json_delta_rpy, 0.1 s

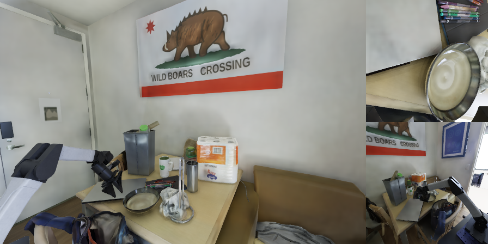R 477 103 101, 47 -34 -81, 44 -71 55, 46. Camera 70 -605 572, 82 56 -12, 56 -83 -1

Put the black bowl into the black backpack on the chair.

{"arm": {"position": {"x": 6.5, "y": -4.1, "z": -10.3}, "grip": 0.63}}
